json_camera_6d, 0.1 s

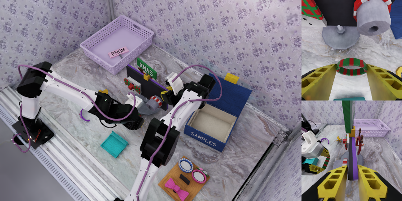R 62 -35 1090, -65 -21 73, 66 -62 42, 19. L -70 74 1144, 45 8 89, 76 49 -43, 61. Camera 1057, -1 -57 -82
{"right": {"position": [0.062, -0.035, 1.090], "rotation": [-0.366, -0.752, -0.548, 0.662, -0.624, 0.415], "gripper": 0.019}, "left": {"position": [-0.070, 0.074, 1.144], "rotation": [0.469, -0.868, -0.164, 0.759, 0.492, -0.427], "gripper": 0.061}}

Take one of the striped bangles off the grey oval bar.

{"right": {"position": [0.063, -0.035, 1.090], "rotation": [-0.366, -0.752, -0.548, 0.662, -0.624, 0.414], "gripper": 0.019}, "left": {"position": [-0.109, 0.097, 1.145], "rotation": [0.455, -0.835, 0.309, 0.864, 0.331, -0.378], "gripper": 0.058}}
